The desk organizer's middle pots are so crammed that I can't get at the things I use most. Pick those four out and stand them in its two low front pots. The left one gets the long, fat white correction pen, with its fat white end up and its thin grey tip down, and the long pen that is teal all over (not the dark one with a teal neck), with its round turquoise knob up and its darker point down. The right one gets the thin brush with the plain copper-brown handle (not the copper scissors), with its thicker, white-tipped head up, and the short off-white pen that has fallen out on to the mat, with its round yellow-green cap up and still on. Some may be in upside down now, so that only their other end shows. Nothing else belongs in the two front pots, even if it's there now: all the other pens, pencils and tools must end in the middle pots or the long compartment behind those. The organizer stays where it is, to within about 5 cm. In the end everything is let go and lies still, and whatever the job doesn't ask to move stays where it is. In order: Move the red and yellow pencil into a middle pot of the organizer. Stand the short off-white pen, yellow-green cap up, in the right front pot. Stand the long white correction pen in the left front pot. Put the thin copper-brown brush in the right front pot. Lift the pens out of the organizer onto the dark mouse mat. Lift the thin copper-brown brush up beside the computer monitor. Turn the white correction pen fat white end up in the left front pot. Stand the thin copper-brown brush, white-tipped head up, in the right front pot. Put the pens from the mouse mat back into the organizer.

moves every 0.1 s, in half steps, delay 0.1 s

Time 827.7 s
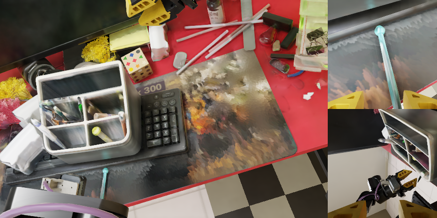C557 R457613361414544475543590509022 L414675301516572567597502475028

L513498501501500492500
L511498500500500494500
L511498498
L509500499
L505500498
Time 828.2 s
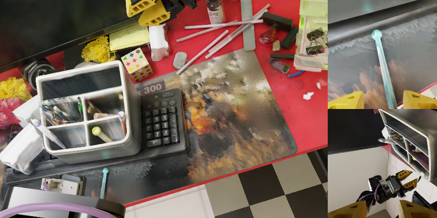C557 R457613361414544475543590509022 L416675301518571568597499475028

hold
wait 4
L499502502
L499506504
L501510509
L499514513
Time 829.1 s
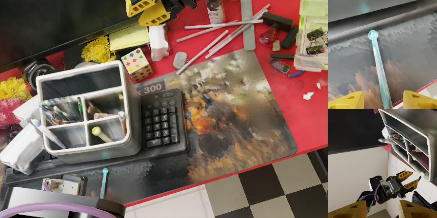C557 R457613361414544475543590509022 L417675301519571568597497475028

L495512513
L489512517500498506500
L487514518500498506500
L487514518502498507500
L485514518502498507500
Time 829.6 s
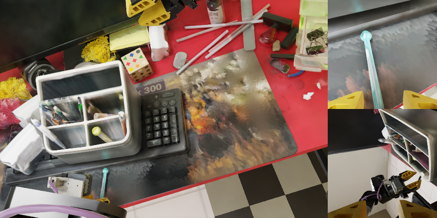C557 R457613361414544475543590509022 L419678303521571567597495475028

L486514520502498507500
L486512520502498507500
L486512520503498508500
L484514520503498510500
L484512520503498508500
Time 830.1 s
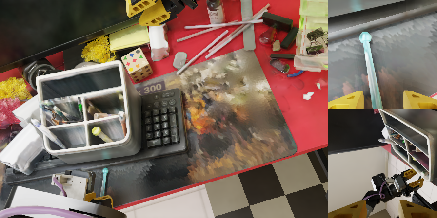C557 R457613361414544475543590509022 L419680305521571567597495476028

L485512522503500508500
L483512523503498508500
L484508520503500510500
L484508520503498510500
L483510521503498510500
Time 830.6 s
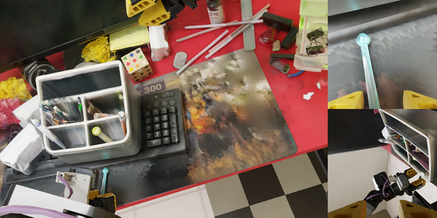C557 R457613361414544475543590509022 L419682306521571567597495475028

L487512523503498508500
L485512522503498508500
L483510521503498510500
L481508521503498510500
L484508515503498510500
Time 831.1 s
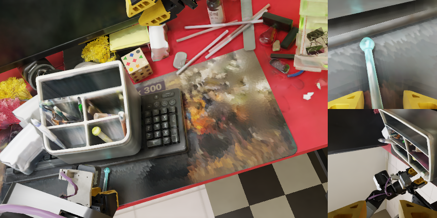C557 R457613361414544475543590509022 L420683309521571568597495475028

L500500500500500500500
L500500500
hold
hold
hold
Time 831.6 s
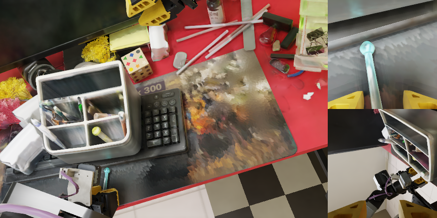C557 R457613361414544475543590509022 L420683309521570568597495476028

L497500501499500502472
L497500501499500502472
L497500501499500502489
L497500501499500502490
L496500500499500502490
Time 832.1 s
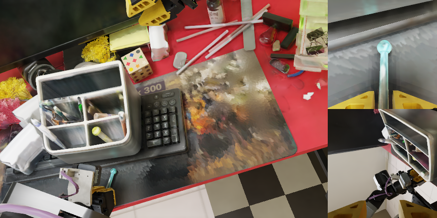C557 R457613361414544475543590509022 L420683309521570568597494476010

L496500500
L496500500
L496500500
L496500500
L496500500
L496500500
L496500500
L496498500
L496498500
L496498500
L495498502
L496498500
L497498501
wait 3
R493502497504500501500 L500498500
R484502492507498503500 L500494500
R466506483514498508510 L499488497
R449504476525498514510 L500482496
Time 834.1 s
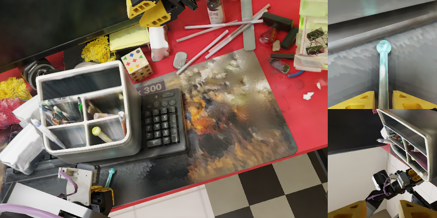C557 R456615361414545475544589509027 L419683309521570568597495476010

R429498462533496519515 L499470491
R419482460543496527510 L500462489
R431464474542498529505 L500464489
R431460480544500530507 L504458489
R426462480546500531507 L507452488
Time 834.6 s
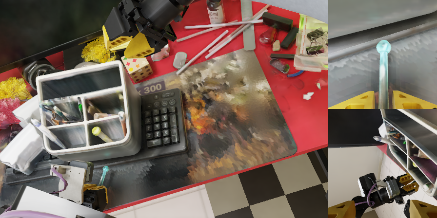C557 R443621351413544476538589523043 L418677309521570568597496475010

R436466484541502528500 L505456487
R436470478539500528500 L507442488
R437474480539500528500 L509430486
R446474490536500524500 L509412493501500496490
R455476494533500521500 L511406498504500495490
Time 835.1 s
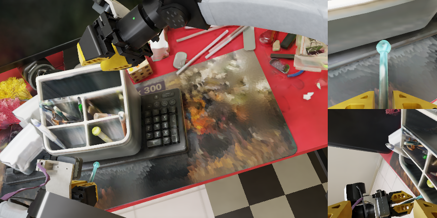C557 R432620345409538481529588539047 L416664308519571568597498475010

R467484502526502516500 L520430499504500491490
R477490510518502513500 L524434511509500488490
R481494510515502510500 L525430525516498487490
R484498509512502509500 L520424531520498488490
R486500509512502507500 L520418548527498487490
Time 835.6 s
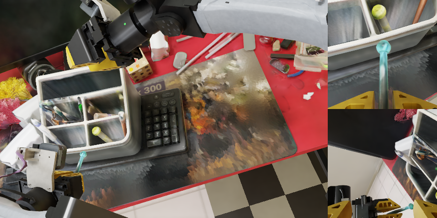C557 R430618344408535484525586544047 L416651310519569570597499475010

R486500508510502506500 L520418559532498482490
R487502506510500506500 L520418565537496482490
R488502504509500505500 L511414573542494486490
R490506503505500504500 L500410577545494489490
R493510502 L497412576544496491490
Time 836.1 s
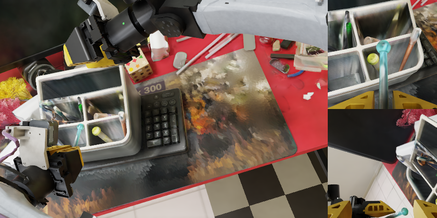C557 R429617345407533485522585548047 L420640320525556579597492475010

R495510502 L492426561539496493490
R497510503 L493432553536496497490
R497506501 L495438545532498500490
L499446540530500499490
L500456534526502499490
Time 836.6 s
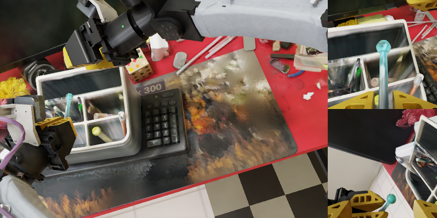C557 R428619345407533485522585548047 L419630329524543587597492477010

L500466528524502499490
L502472522521502502490
L505474521521502502490
L505472519520504503490
L505470519520504503490
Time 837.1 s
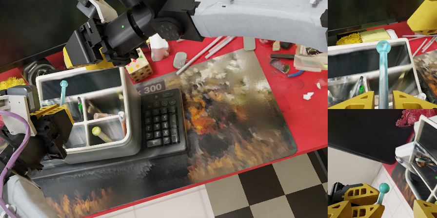C557 R428619345407533485522585548047 L419627332524537590597490479010

L504472519519504505490
L505478515518504505490
L505482508515504506490
L506484507512504507490
L507486505512506507490
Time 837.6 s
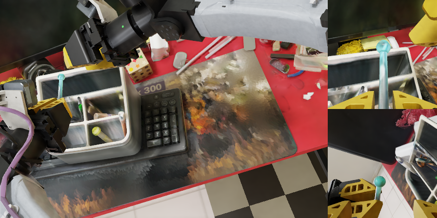C557 R428619345407533485522585548047 L419626334523534591597489479010

L507486505512506507490
L505486504512504507490
L505488504512504507490
L503488503508504507490
L501490503507502505490
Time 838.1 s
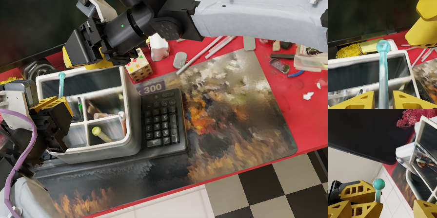C557 R428618345407532485522585548047 L420625334524531592597492477010

L499494502
hold
hold
L500504500
L500504500
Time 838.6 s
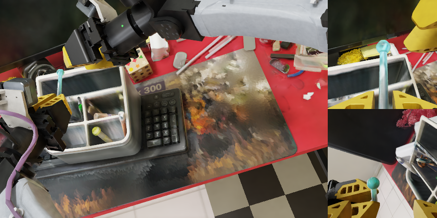C557 R428618345407533485522585548047 L419624335524529593597494476010

L500504500
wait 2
R498500499
R494500498
R487500495497500501500
R479502492497502503500
R471506491495502502500
R466506493495504502500
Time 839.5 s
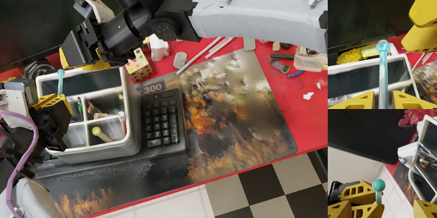C557 R426619343407533485523586547047 L420624335525529592597494476010

R472500500498502506500
R476496501500502506500
R480492503500502506500
R475492503502504507500
R478492500502502507500
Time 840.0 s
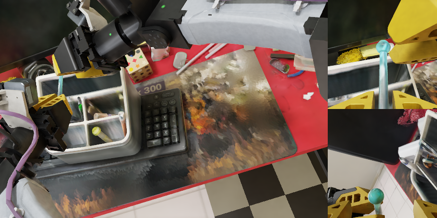C557 R422620343407533485524587544047 L420624335525529592597494476010

R478496500502502507500
R478496502502502507500
R483494504503502508500
R485492505503500508500
R486492503503500508500
